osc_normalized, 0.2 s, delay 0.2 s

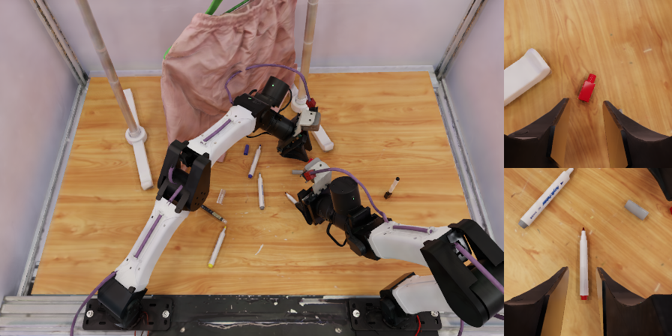R 268 -111 52, 66 57 -48, 65 -76 -1, 30. L 417 -132 50, -23 -83 -50, -97 24 3, 35. Camera -171 -9 979, 50 3 -86, 0 -100 -3

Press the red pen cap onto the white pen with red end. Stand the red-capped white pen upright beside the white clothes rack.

[0.000, 0.000, 0.000, 0.000, 0.000, 0.000, 0.34, 0.002, 0.002, 0.000, 0.000, 0.000, 0.000, 0.22]
